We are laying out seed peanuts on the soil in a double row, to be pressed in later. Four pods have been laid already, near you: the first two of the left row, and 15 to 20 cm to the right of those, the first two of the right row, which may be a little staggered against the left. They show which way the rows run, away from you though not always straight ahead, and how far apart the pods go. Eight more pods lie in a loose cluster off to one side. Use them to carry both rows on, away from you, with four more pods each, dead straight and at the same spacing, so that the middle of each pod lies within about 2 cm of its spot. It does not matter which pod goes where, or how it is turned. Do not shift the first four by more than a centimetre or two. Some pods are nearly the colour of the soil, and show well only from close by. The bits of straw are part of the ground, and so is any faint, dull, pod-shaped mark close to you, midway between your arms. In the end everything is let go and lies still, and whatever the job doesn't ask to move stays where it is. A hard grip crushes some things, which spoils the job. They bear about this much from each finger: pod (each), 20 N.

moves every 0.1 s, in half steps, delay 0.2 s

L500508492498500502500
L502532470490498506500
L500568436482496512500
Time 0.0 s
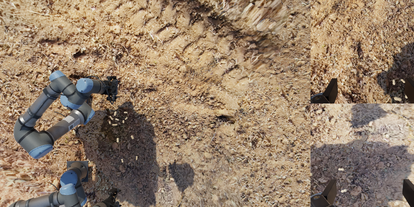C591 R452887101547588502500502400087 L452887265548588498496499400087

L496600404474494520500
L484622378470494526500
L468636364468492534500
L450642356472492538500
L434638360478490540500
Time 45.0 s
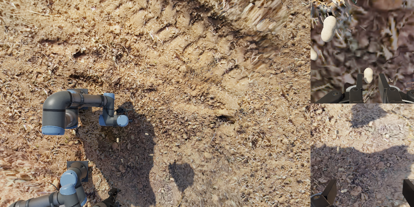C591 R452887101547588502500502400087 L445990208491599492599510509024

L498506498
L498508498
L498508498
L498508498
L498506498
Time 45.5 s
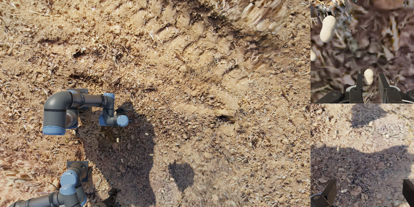C591 R452887101547588502500502400087 L445991208491599492599510509024

L498506498
L498506498
L498508498
L498508498
L498508498
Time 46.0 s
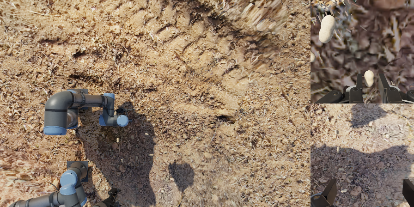C591 R452887101547588502500502400087 L445992208491599492599510509024

L498506498
L498506498
L498504498
hold
hold
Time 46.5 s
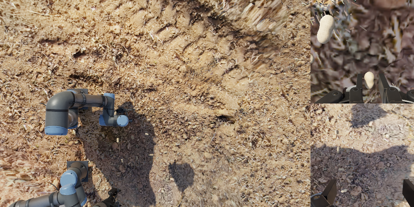C591 R452887101547588502500502400087 L445993208491599492599510509024

hold
L498500500500500500487
L500500500500500500487
L500498500500500500489
hold
L502480502
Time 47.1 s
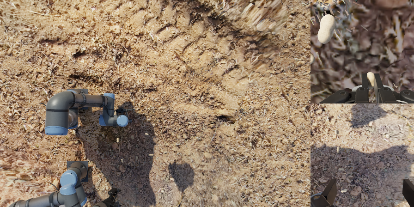C591 R452887101547588502500502400087 L445993208491599492599510509011

L504464504
L522432494
L538414484
L532436484
L512474494
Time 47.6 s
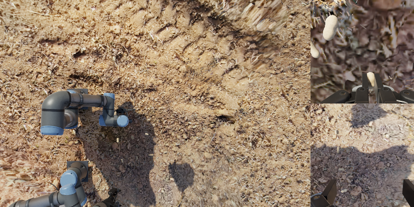C591 R452887101547588502500502400087 L448983207491599492599510509011

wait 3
L506498498
L522496494
L546490488500502500500
L570486482500504498500
L594484476
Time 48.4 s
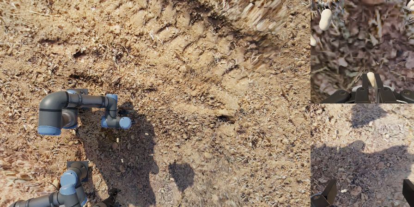C591 R452887101547588502500502400087 L453979205491599492599510509011

L612484470500504498500
L628484462500504498500
L640486454498506496500
L648490448498506496500
L654496442498506498500
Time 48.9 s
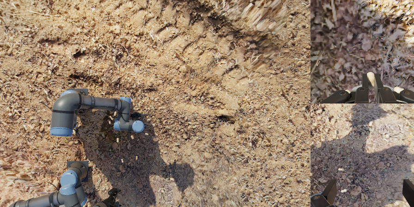C591 R452887101547588502500502400087 L479975198493599491600507505011

L654502436500506498500
L654510430500506496500
L648518426500506496500
L642524424498506496500
L630530422498506498500
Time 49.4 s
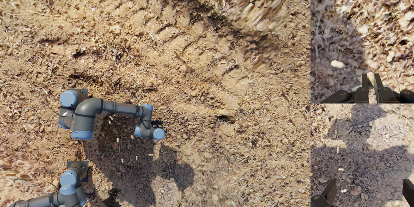C591 R452887101547588502500502400087 L514976183496599491600504500011

L618536422498506496500
L606540422498506498500
L592544426498506496500
L580544430498506498500
L564544436
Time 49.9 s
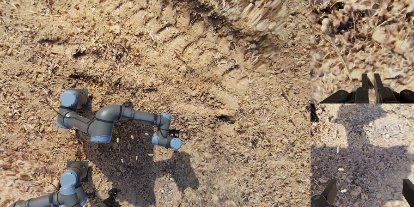C591 R452887101547588502500502400087 L542983166498599489600501495011

L554540444500504498500
L540536452
L530530462500504498500
L520524472
L510516482
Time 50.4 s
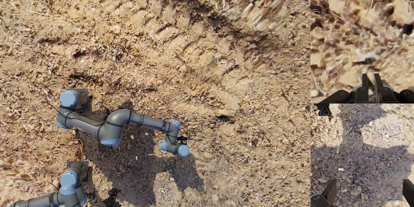C591 R452887101547588502500502400087 L554992153500599489600499493011

L504508492
L500504496
L498504500
hold
hold
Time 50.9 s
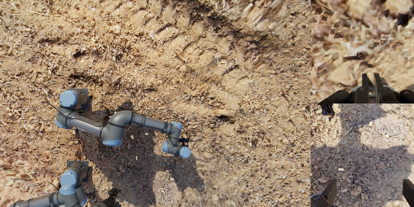C591 R452887101547588502500502400087 L555993151500599489600499492011

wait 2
L500500498
L500502498
L500504498
L500508500
L500510500
L498512500
L498512502
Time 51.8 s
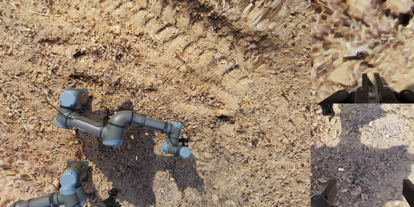C591 R452887101547588502500502400087 L555994151500599489600499492011

L498510500
L498510500
L498508500
L500506500
L498506502
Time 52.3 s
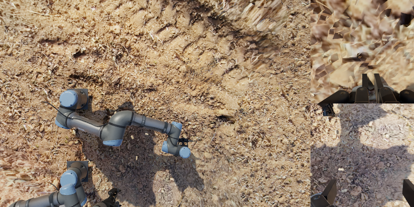C591 R452887101547588502500502400087 L555995151500599489600499492011

L498506502
L498504502
hold
L502500500500500500518
L500500500500500500518
L500484502500500500516
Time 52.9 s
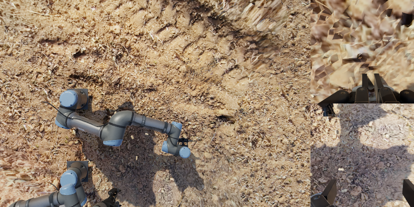C591 R452887101547588502500502400087 L555996151500599489600499492013

L498466506
L482430506
L468408506
L470432504
L486470498
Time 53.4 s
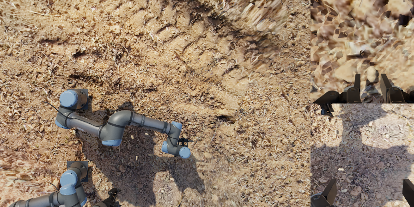C591 R452887101547588502500502400087 L552986152500599489600499492029

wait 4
L500496502
L498494512
L492490526
L488484542500502500500
L482480554
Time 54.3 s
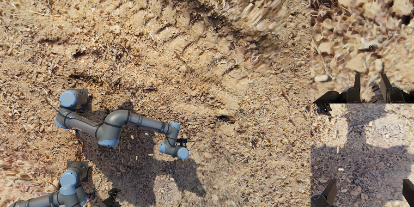C591 R452887101547588502500502400087 L549982154500599489600500492029

L476478566500504498500
L466476576
L456474586500504498500
L444474592500504500500
L432476598500506500500
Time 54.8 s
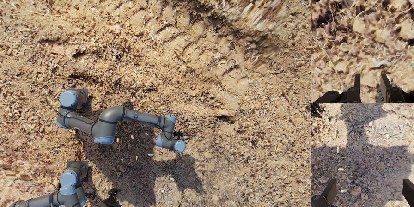C591 R452887101547588502500502400087 L543978168500599489599499489029

L420478600
L408482604500504498500
L394486602500504498500
L382490600500506498500
L370496596502506500500
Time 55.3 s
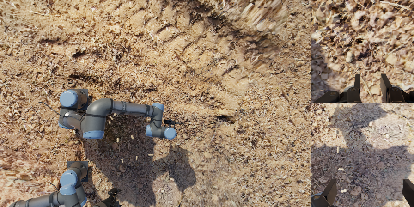C591 R452887101547588502500502400087 L524974191500599489599499486029

L362502592502506500500
L354508584
L348512576500504498500
L344518568500506498500
L344522560500506498500
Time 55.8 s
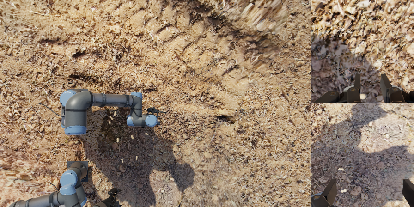C591 R452887101547588502500502400087 L491975211499599490598499482029

L346528550500506500500
L350532540
L358534532500504500500
L368534524
L380532518500504500500
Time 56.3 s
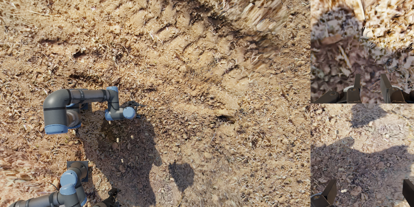C591 R452887101547588502500502400087 L456981222499599490597499478029

L392532512
L410528508500504498500
L428524506
L448518504
L468510502
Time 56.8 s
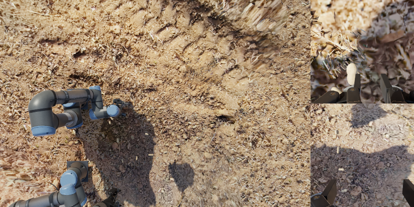C591 R452887101547588502500502400087 L433988224500599490597498475029

L486504502
hold
hold
hold
hold
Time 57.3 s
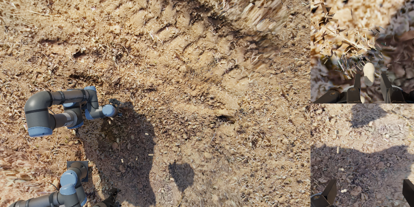C591 R452887101547588502500502400087 L429989225500599489597498475029

L500502500
L500504500
L500506500
L500506498
L500506498
L500506498
L500506500
L500506498
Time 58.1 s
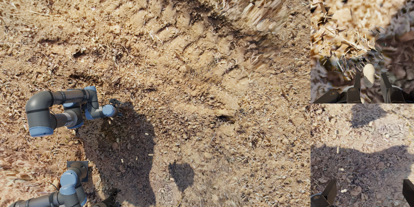C591 R452887101547588502500502400087 L429991224500599490597497475029

L498508498
L498508498
L498506500
L500506500
L500506498
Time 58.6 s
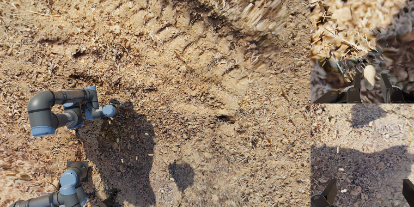C591 R452887101547588502500502400087 L429992224500599490597498475029

L500506498500498502500
L500506498
L500506500
L500506500
L500506500
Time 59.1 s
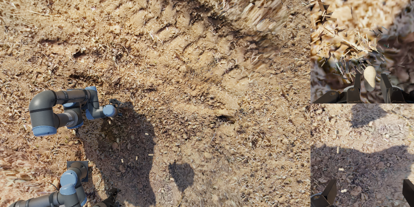C591 R452887101547588502500502400087 L429993224499599489597498476029

L500506498
L500506498
L498504498
hold
hold
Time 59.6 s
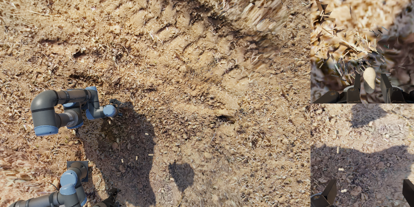C591 R452887101547588502500502400087 L429994224499599489597498476029

hold
hold
L500500500500500500486
L500500500500500500486
L500500500500500500488
hold
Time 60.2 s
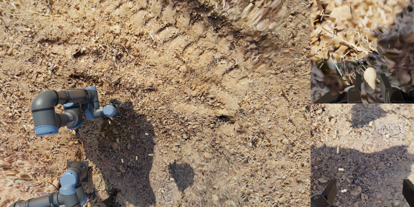C591 R452887101547588502500502400087 L429994224499599489597498476015

L500482502
L500466504
L522432500
L540414492
L536434492
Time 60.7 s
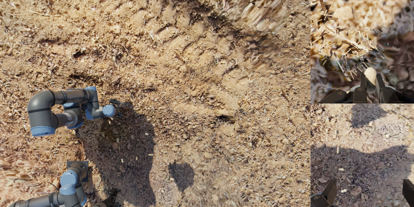C591 R452887101547588502500502400087 L429989224499599489597499476015

L514472496
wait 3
L506498500
L524492500500498500500
L552484502502496500500
L580476500502494500500
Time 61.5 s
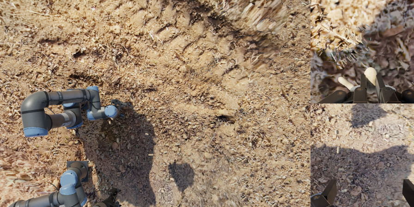C591 R452887101547588502500502400087 L435981223499599490597498476015

L606472498502494502500
L628470494502492502500
L646474492504492502500
L660478486506490500500
L672486477506490500500
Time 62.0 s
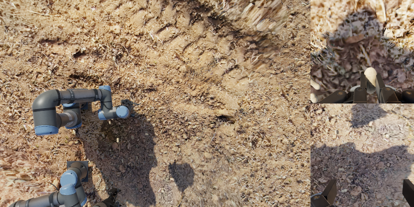C591 R452887101547588502500502400087 L460974223499600491598499482015

L678496467504490500500
L680508459504490502500
L676520453504488502500
L672530445506488500500
L660540442504488500500
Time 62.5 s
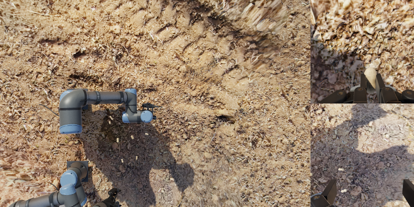C591 R452887101547588502500502400087 L500974216499600495599500490015

L648548436504490500500
L632554436504490500500
L616558436504490498500
L596556440504492498500
L578554446502492500500
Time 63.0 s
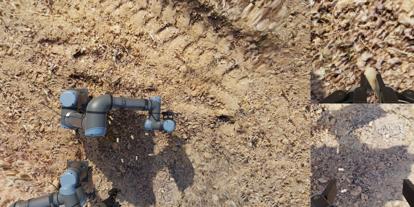C591 R452887101547588502500502400087 L533984202501600499600499499015

L560546454502494500500
L542536466
L524522478
L510512490
L502504496
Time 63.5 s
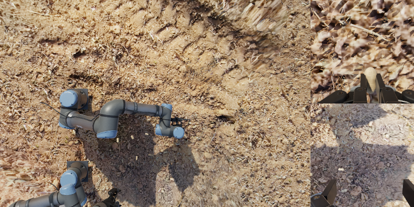C591 R452887101547588502500502400087 L547994193501600500600499503015

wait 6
L500502500
L500504500
L500506500
L500506500
L500506500
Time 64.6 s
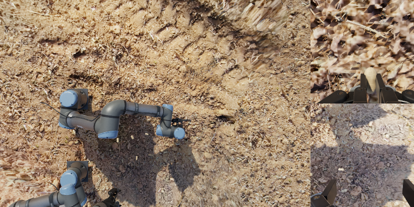C591 R452887101547588502500502400087 L547995192501600500600499503015

L500508500
L500508500
L500508500
L500506500
L500504500
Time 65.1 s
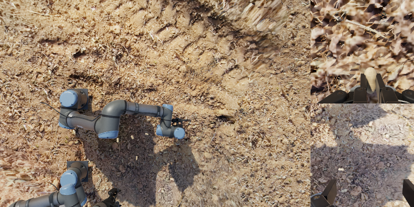C591 R452887101547588502500502400087 L547996192501600500600499503015

hold
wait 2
L500500500502500500509
L500500500502500500509
L498482500500500500508
L498464500
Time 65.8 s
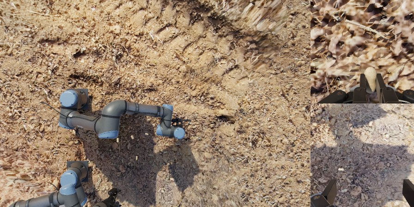C591 R452887101547588502500502400087 L547996192501600501600499503024

L480430500
L464410502
L468430502
L486468498
hold
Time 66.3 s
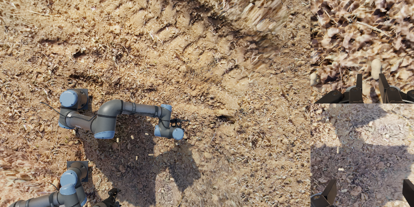C591 R452887101547588502500502400087 L542983192501600500600499503024

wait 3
L496496500
L486494502
L470490504500498500500
L452484504500496498500
L434480506500494498500
L416478506498494498500
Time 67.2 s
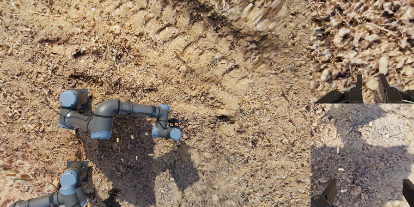C591 R452887101547588502500502400087 L537982193501600500600499504024

L400478510498494498500
L384480510498494498500
L370482514498492498500
L358486514498492498500
L346492516498492498500
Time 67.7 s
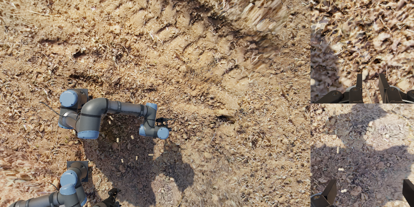C591 R452887101547588502500502400087 L514977195502600499600498509024

L336498518498492498500
L328504521496492498500
L324510521496492498500
L324516523498492498500
L326522523498492498500
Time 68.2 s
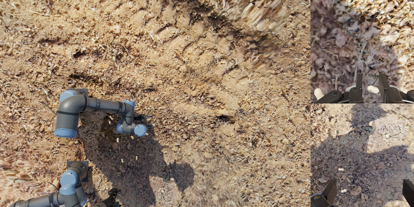C591 R452887101547588502500502400087 L476977199504600497599497515024

L332528523498492498500
L340532520498494498500
L354532518498494498500
L368532516498494498500
L386530514498494500500
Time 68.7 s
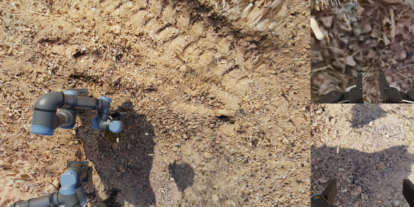C591 R452887101547588502500502400087 L438984204505600496598496521024

L408528512
L432520508498498500500
L460512506
L482504502
L496502502
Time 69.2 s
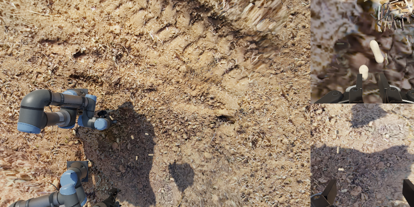C591 R452887101547588502500502400087 L418989207505600495597496524024

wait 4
L500502500
L500504500
L500506500
L500506500
L500506500
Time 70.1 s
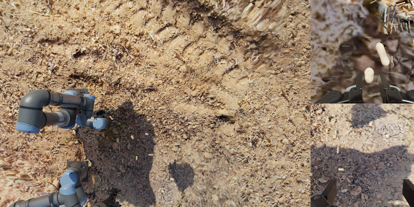C591 R452887101547588502500502400087 L418990207506600495597496524024

L500506500
L500506500
L500506500
L500506500
L500506500
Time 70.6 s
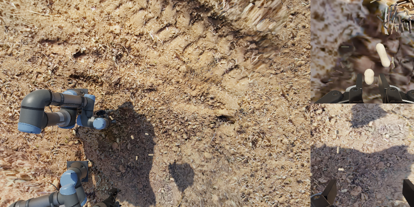C591 R452887101547588502500502400087 L418991207506600495597496524024

L500506500
L500508500
L500508500
L498506500
L498506500
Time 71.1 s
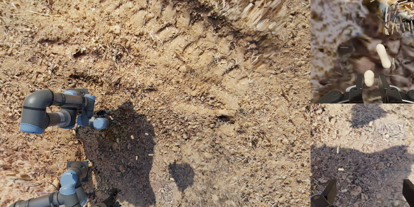C591 R452887101547588502500502400087 L418992207506600495597496524024

L500506498
L500506498
L500506498
hold
hold
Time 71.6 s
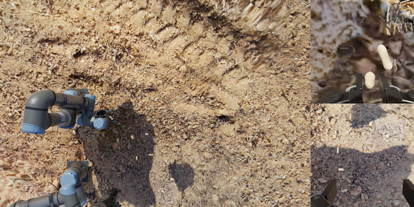C591 R452887101547588502500502400087 L418993207506600495597496524024

hold
hold
L498500500500498500488
L498500500500498500488
L500498500500500500489
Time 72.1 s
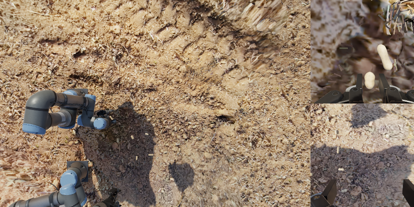C591 R452887101547588502500502400087 L418994206505600495597496524023

hold
L500482502
L500464502
L520432496
L540414490
